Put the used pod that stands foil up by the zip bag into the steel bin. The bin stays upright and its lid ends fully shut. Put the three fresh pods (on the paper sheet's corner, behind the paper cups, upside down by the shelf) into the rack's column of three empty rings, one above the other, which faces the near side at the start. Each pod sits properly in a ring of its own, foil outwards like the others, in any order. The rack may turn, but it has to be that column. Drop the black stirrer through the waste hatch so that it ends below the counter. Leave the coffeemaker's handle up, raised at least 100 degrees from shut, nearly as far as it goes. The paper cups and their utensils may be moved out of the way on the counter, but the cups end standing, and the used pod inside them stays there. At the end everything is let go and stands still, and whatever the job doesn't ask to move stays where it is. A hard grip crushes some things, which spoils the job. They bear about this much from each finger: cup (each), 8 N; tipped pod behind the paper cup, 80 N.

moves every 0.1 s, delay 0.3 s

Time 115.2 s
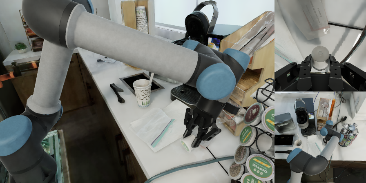C530 R534612355455587478544500410032

R500504500500500500526
R500503500500500501526
R500502500500500501517
R498502500503500493506
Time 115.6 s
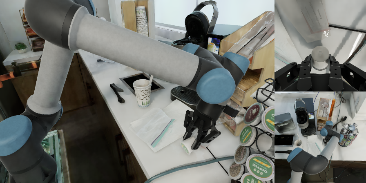C530 R534614355455587478544500410036

R496502499507500485500
R494501498510500479500
R495499497510500480500
R496499498506500487500
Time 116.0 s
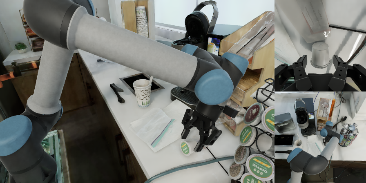C530 R533615355459589480544500410058

R497499498505500488500
R497500498506500488500
R496500498507500486500
R496499498506500488500
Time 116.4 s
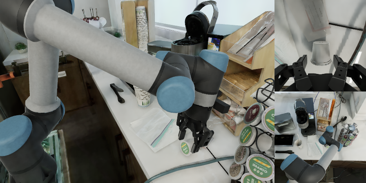C530 R532615355480597490544500410058

R496499498505500489500
R496500498505500489500
R498500498505500490500
R498500499504500491500
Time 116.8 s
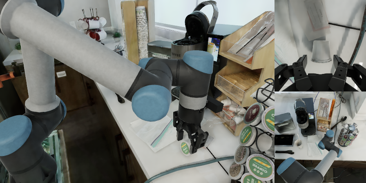C530 R530615354495600498544500410058

R498499499504500492500
R498499499504500493500
R498499498504500493500
R498500498503500494500
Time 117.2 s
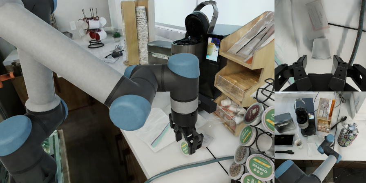C530 R529615354508600504544500410058

R498500499503500494500
R498500499503500494500
R498499499503500493500
R498500498503500493500
